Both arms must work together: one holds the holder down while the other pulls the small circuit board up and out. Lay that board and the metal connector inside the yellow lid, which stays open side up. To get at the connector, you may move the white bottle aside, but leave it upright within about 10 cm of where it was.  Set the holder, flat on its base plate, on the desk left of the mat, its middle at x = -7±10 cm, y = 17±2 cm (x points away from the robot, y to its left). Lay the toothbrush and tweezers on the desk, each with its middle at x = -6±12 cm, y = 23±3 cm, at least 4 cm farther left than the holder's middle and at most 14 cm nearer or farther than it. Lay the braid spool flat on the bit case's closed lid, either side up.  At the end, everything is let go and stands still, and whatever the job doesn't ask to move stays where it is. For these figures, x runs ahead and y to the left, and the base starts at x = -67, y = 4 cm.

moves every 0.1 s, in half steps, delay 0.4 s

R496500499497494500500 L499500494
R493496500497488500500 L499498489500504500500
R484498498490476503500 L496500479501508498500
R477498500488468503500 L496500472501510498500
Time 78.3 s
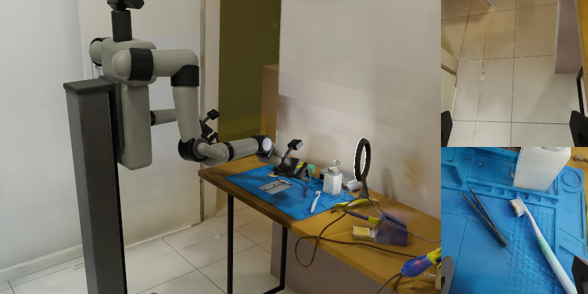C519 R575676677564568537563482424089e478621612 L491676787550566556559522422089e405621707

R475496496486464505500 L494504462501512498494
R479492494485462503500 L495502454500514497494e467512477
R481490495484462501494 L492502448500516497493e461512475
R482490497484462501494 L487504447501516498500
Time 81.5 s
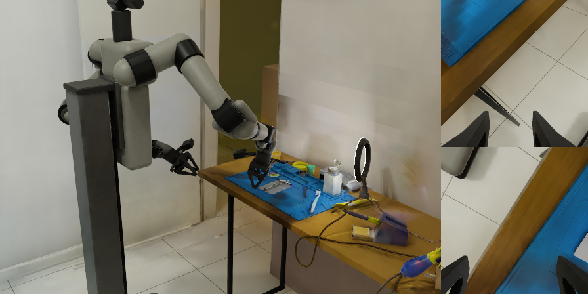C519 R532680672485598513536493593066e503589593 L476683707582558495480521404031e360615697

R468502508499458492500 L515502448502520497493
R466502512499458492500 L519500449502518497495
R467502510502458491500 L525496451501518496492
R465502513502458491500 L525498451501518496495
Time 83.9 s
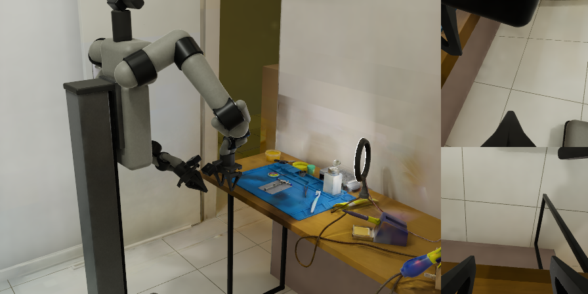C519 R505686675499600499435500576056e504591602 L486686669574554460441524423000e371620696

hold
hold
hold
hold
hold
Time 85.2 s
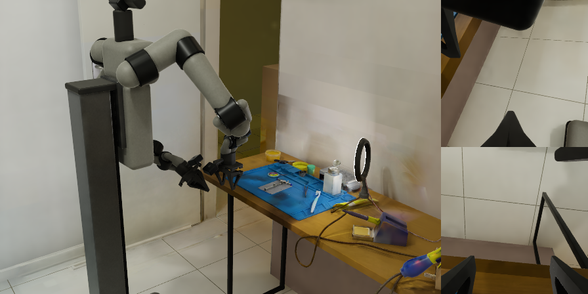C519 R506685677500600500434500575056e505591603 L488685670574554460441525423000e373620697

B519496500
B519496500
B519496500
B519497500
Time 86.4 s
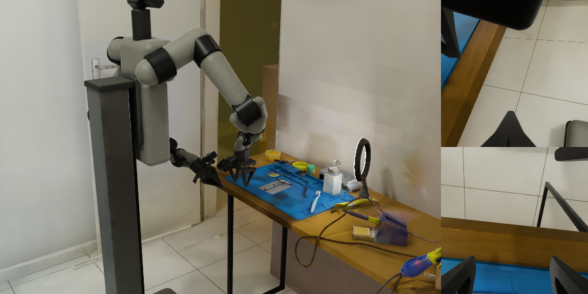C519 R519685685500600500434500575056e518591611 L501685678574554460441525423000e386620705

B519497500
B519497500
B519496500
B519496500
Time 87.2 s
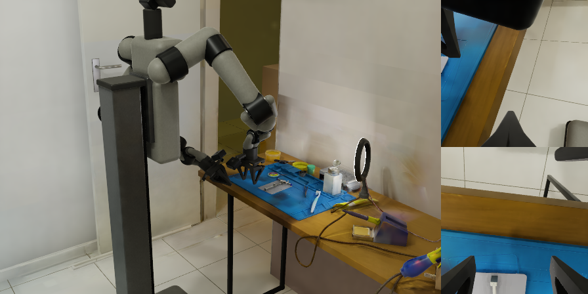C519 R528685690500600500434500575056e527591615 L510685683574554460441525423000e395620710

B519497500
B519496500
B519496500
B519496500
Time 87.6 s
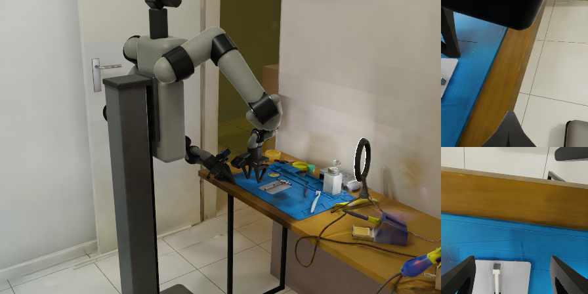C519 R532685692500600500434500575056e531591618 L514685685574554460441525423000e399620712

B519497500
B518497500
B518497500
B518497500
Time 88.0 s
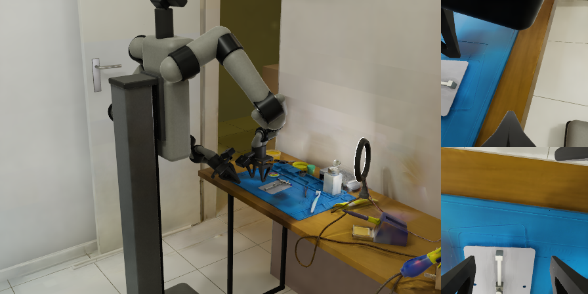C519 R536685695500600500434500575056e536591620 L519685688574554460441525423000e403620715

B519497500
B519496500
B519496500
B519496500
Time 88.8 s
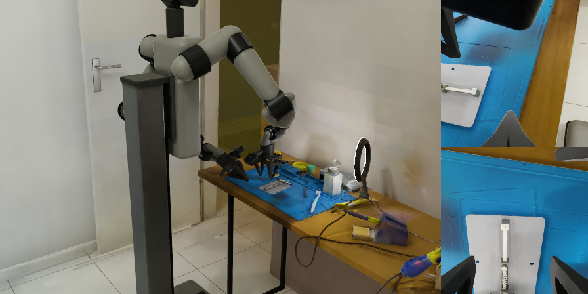C519 R545685699500600500434500575056e544591625 L527685692574554460441525423000e412620719

B519496500
B519496500
B519496500
B519497500
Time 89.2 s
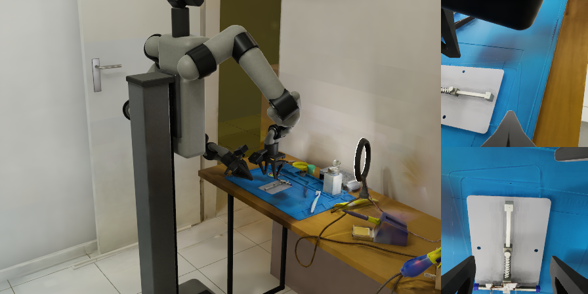C519 R549685702500600500434500575056e548591628 L531685695574554460441525423000e416620722

B519497500
B519497500
B518497500
B518496500
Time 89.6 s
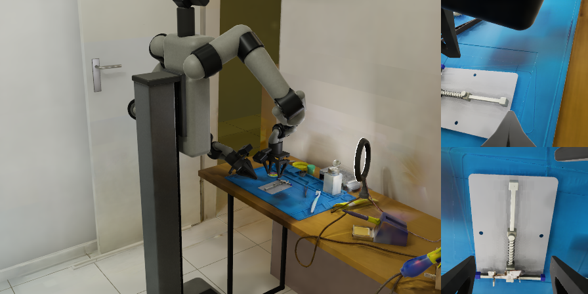C519 R553685704500600500434500575056e552591630 L535685697574554460441525423000e420620724

B518496500
B519496500
B519497500
B519497500
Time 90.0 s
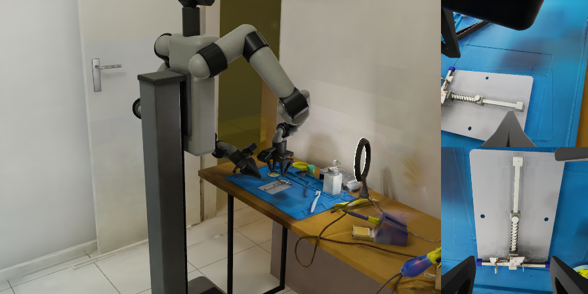C519 R558685707500600500434500575056e557591633 L540685700574554460441525423000e425620727

B514497500
B509498500
hold
hold
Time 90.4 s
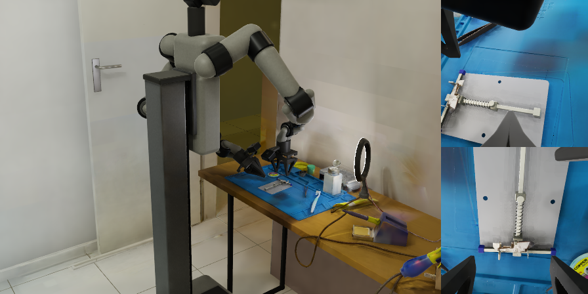C519 R562685709500600500434500575056e561591635 L544685702574554460441525423000e429620729

hold
hold
R497518500 L499514502
R496534502500502500500 L499526504
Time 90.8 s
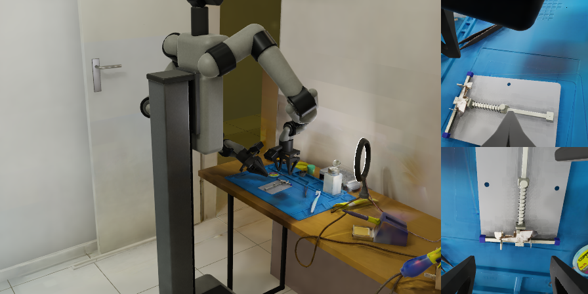C519 R564685711500600500434500575056e564591637 L547685704574554460441525423000e431620731

R492544501 L498540506502502501500
R488542499 L499540512
R493532502 L501534511501502498500
R498518503 L502520507
R500514503 L500518507
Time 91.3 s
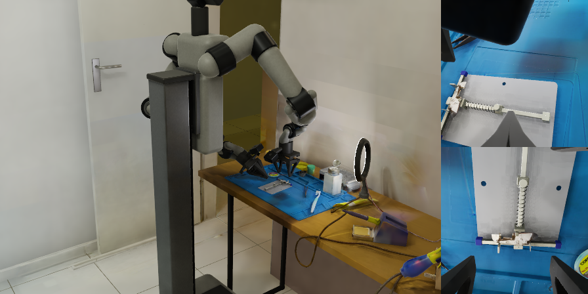C519 R564689711501600500433501575056e563593638 L546688703574553459440524424000e433621730

R502514501 L501516506
R500516500 L498520506
R498514499 L501514506
R500508500 L498512509
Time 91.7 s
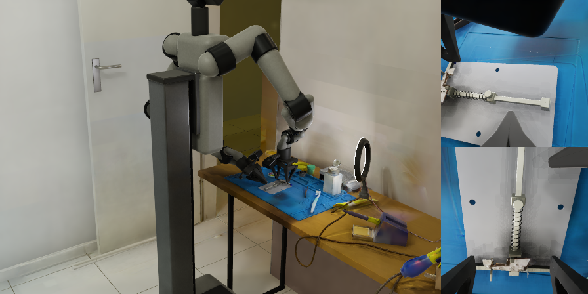C519 R563694711500600499433500575056e561596640 L546694704573553458439524425000e435622730

L496512509
L490516510
R503502500500502500476 L490516510
R501502498499502502476 L491514508
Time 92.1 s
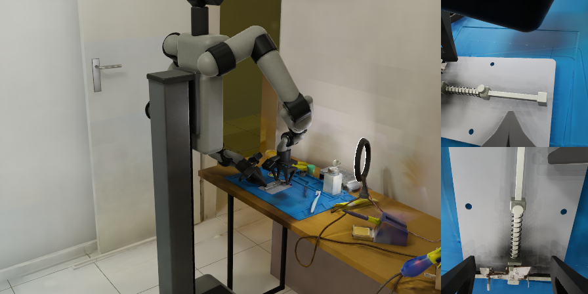C519 R563696711500600499433500575056e561597640 L546696704573553457439524425000e436623729

R500502500499502502487 L493514510
R500502500500502500495 L493514510
R500502497500500500495 L491514508
R498502496499500502495 L491514508
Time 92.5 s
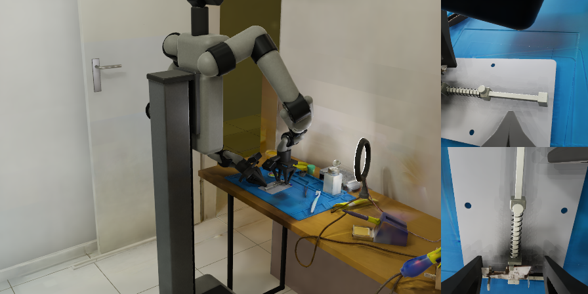C519 R563696711500600500434500575041e560597640 L546696704574552457439525425000e437623729

R497500500499500502505 L492512507
L494512508
L493512510
L494512508
L492512507
L492512507
L492512507
L494512508
R500490497 L494512508
R500478497 L492512507
R507466513 L492512507
R516462528 L494512508
R533468546500502500500 L494512508
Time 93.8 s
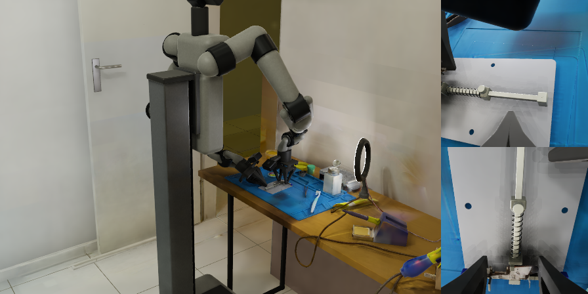C519 R563696712500600500434500575037e561597641 L546696704574552457439525425000e437623729

R543474563500506503500 L493512510
R542480560499508502500 L492512507
R527480551498518509500 L492512507
R516482542496528515500 L492512507
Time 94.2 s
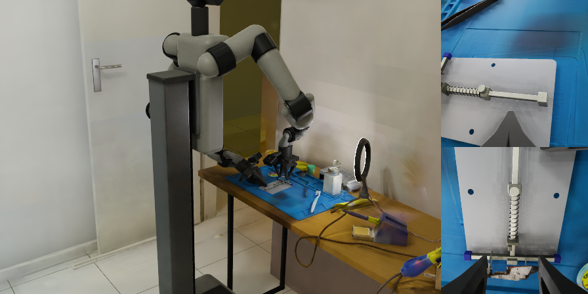C519 R564692713499600499435500576037e562595641 L546696704574552457439525425000e437623729

R515486529493534515500 L492512507
R512488527495536514500 L492512507
R511488526496536515500 L492512507
R510490520495536516500 L492512507
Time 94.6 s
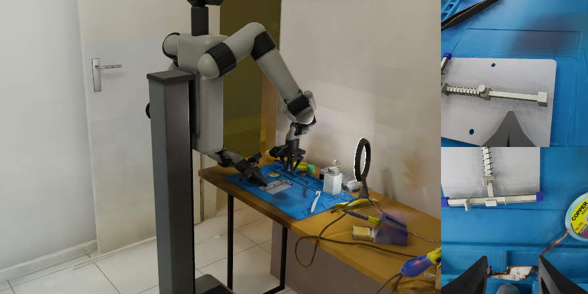C519 R572689724494600498444498583037e562596652 L546696704574551457439525425000e437623729

R509492517493536515500 L492512507
R507492518493536515500 L492510507
R504492518495536516500 L492510507
R502494514495536516500 L492512507
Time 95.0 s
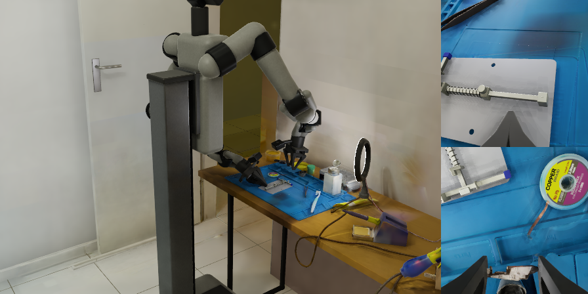C519 R574687728482598497467497594037e562596656 L546696704574551457439525425000e437623729

R503494512493536515500 L492512507
R503494512495538516500 L492512507
R503494515495538516500 L492512507
R503494512495536516500 L492512507
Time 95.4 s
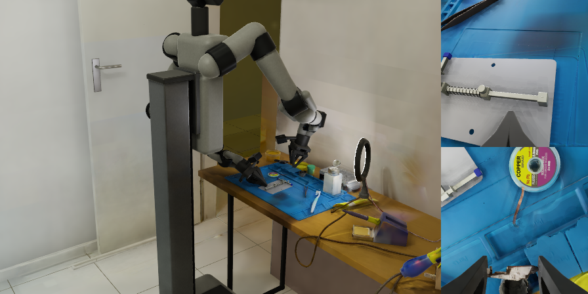C519 R576685731471596499492498600037e562597659 L546696704574551457439525425000e437623729

R503494515495536516500 L492512507
R503494515496538515500 L494510508
R504494518496538512500 L492512507
R504494518497538510500 L492512507
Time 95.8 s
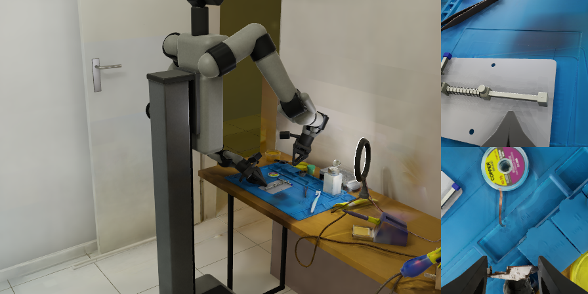C519 R577685734462592505519503598037e561598659 L546696704574551457439525425000e437623729

R507494520500538510500 L492512507
R509494522501538508500 L492512507
R510498520500540507500 L492512507
R510498520501540506500 L494510508
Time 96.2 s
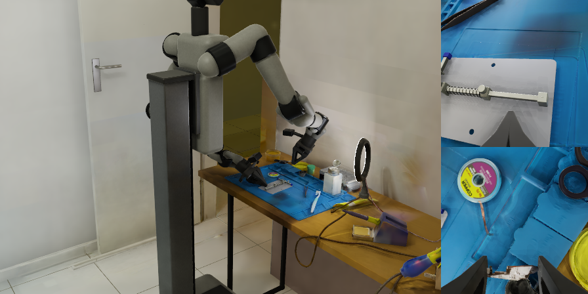C519 R578684737455589513544509589037e560600658 L546696704574551457439525425000e437623729

R512496524502540501500 L492512507
R512498524501540498500e493508492 L491512508
R511500526502540497500 L498500506502498504514
R510502523502538494500 L505486504502498504505
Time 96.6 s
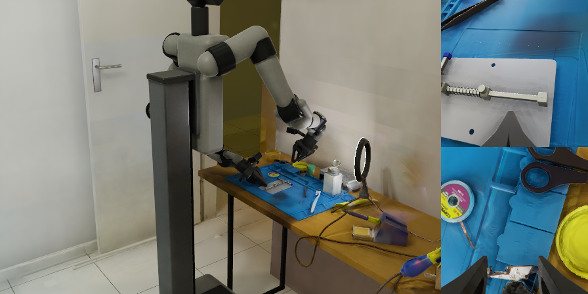C519 R580684741456586525567513574037e558603657 L546696704574551457439525425000e437623729

R503504525502538491500 L509468502498504509510
R503506522502536491500 L512454494493510510500
R499498522504522495500 L513460490494508505506
R503498522502524494500 L519478495491510511507
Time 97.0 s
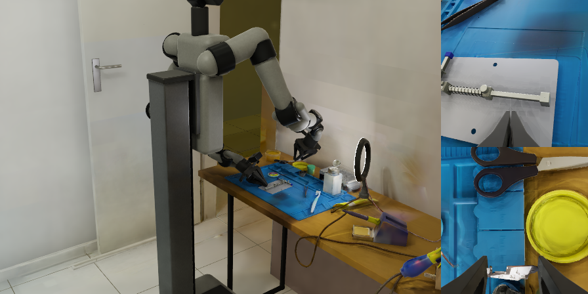C519 R584684745467587537585511551037e556605656 L547696705574553459440525424004e437623729

R515498524503534490500 L520490490484516521507
R503496522503522492500 L522486491487512513505
R499498522502520494500 L527484498491508508507
R511500519502526491500 L516492489487510513506
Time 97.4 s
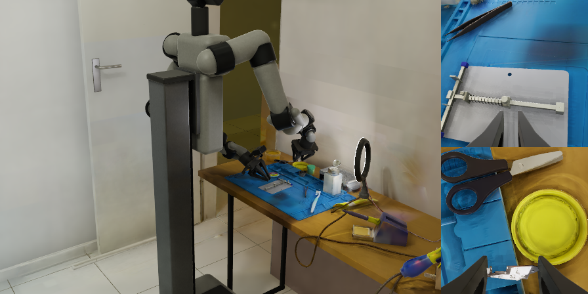C519 R585686747481589542595506532037e552609656 L548691706569557455435520426012e437621732

R510498520502522491500 L514494488489510511500
R503498520502518494500 L518488493494506505500
R509496517502520491500 L512490491495504504500
R511498516502522491500 L507494488494504505500
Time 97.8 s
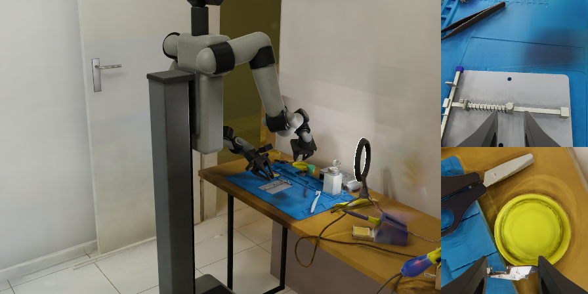C519 R586687751494589545599500513037e548612658 L551691706558561446428507431021e442622735

R504500511501514496500 L504494488495504504500
R506498509501512496500 L506492489
R511500506499514494500 L503492487
R506500505500508497500 L501494486
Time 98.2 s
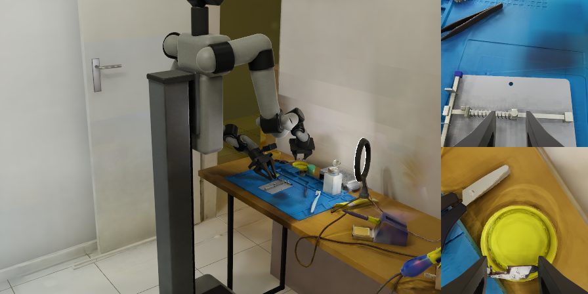C519 R588687754505589546600495499037e544615662 L553690706553562442426501433022e445622736

R501498506 L501494488
R504496501 L501494488
R504496501 L502496491
R506496502 L501496496
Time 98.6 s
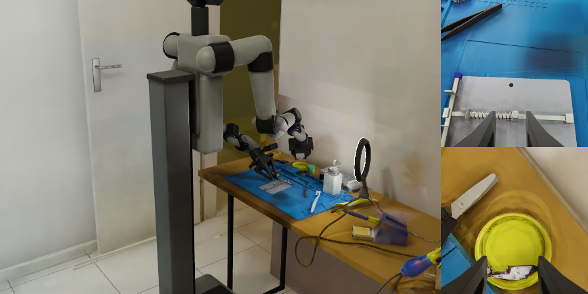C519 R588687756511588546599493490037e541617665 L554690706552562441425500434022e446622737

R506496502
R504496501
R502496501
hold
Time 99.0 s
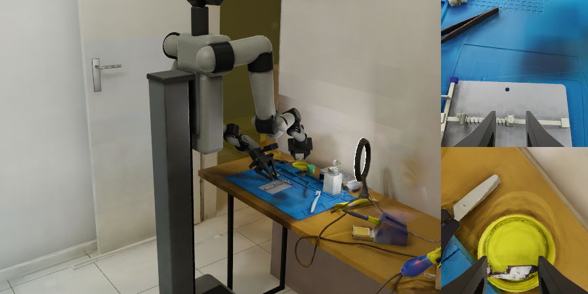C519 R588688756511588546599493490037e540617665 L554690705552562440425499434022e446622737

hold
R504510508 L505512496
R507518518 L509520492
R505514516 L509518492
R504508518 L506512495
R506508515 L506512499
R504512511 L503514502
R503512510 L505512504
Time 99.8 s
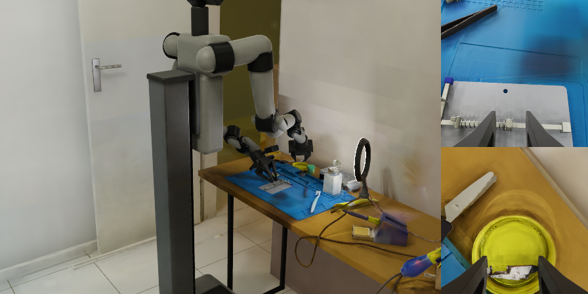C519 R588691756510589544599494490037e540616668 L554692704551561440425498434022e448623736

R504506508 L505508506
R504504508 L505504506
R502508507 L504502505
R502512504 L504502505
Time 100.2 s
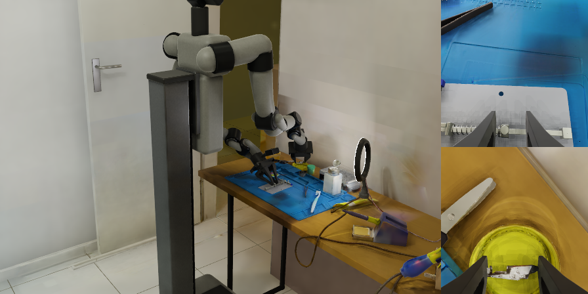C519 R589693758511589545599493490037e540615671 L555694703551561439424497435022e449623735

R502506504501500498514 L504502508502500497478
R504498505501500498507 L504502508502500497478
R504494505 L502502504501500498490
R505496504 L501502506502498501495
